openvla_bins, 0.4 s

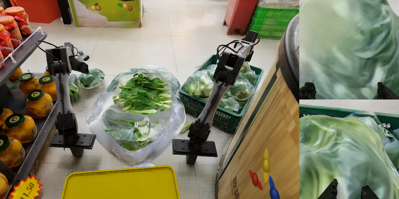R 571 -264 1174, 35 -1 94, 88 34 -33, 20. L -462 -201 1338, 23 33 92, 90 29 -33, 55. Camera 917, 1 -74 -67

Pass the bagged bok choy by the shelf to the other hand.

129 128 130 128 128 128 19 135 141 157 127 130 130 146
